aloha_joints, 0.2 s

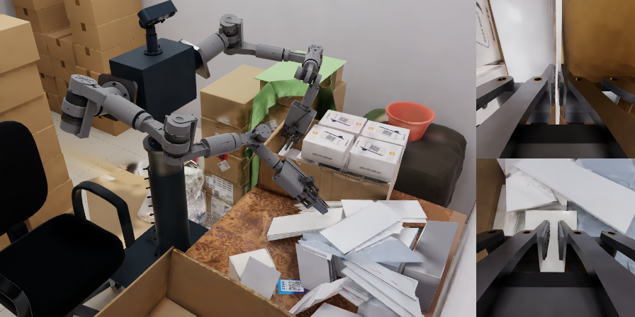R joints -10 79 16 -70 35 57 72, 679 -36 151, 73 22 -65, 29 -96 -1, 10. L joints 12 60 -25 -89 -103 95 13, 379 267 119, -30 -4 -95, -95 -10 31, 3. Camera 1065 -1094 1091, -46 68 -56, 83 56 0
[0.205, 1.050, -0.444, -1.553, -1.796, 1.661, 0.228, 0.04, -0.183, 1.373, 0.275, -1.229, 0.614, 0.993, 1.254, 0.13]

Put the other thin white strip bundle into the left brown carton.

[0.205, 1.050, -0.441, -1.571, -1.771, 1.654, 0.212, 0.30, -0.203, 1.419, 0.279, -1.140, 0.489, 0.930, 1.295, 0.15]
